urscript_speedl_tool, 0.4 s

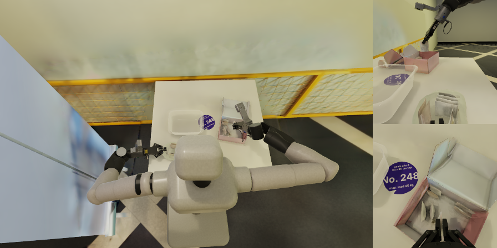R 284 1139 581, -19 81 56, 95 0 33, 3. L -163 1224 447, 97 17 19, 19 1 -98, 7. Camera 1290, -2 89 46, 100 2 0

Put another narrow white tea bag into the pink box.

speedl(in_tool([0.001, -0.002, 0.000, -0.01, 0.00, 0.00]), a=5) # right
rq_move(255) # right
speedl(in_tool([0.000, 0.000, -0.001, 0.00, 0.00, 0.00]), a=5) # left
rq_move(229) # left
